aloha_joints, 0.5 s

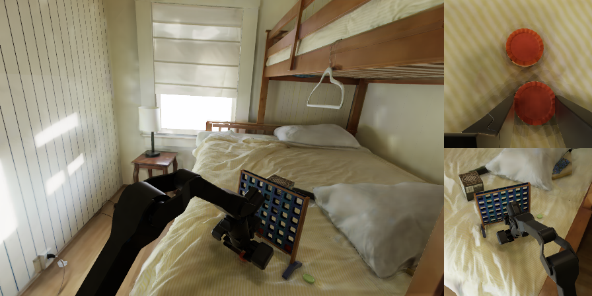R joints -14 129 91 -31 -1 0, 488 -120 16, 36 -7 -93, -24 -97 -2, 28. Camera -36 -271 536, 86 41 -31, 44 -90 6
[-0.248, 2.245, 1.589, -0.541, -0.020, -0.002, 0.32]

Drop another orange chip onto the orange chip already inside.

[-0.329, 2.061, 1.604, -0.536, -0.034, 0.078, 0.26]
